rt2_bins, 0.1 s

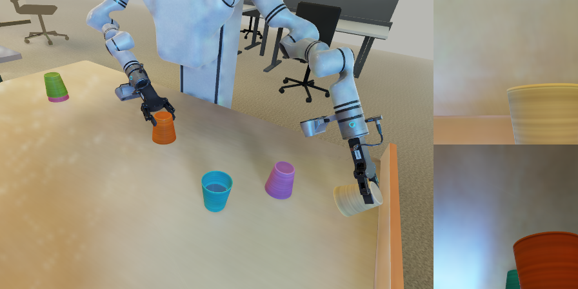R 327 151 112, 31 83 -46, -94 34 0, 59. L 292 744 105, 35 57 -75, -93 27 -23, 59. Camera 852 616 513, -73 -37 -58, -50 86 8

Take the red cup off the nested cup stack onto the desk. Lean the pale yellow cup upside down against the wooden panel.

0 129 128 125 128 127 128 63 128 128 128 128 128 128 60
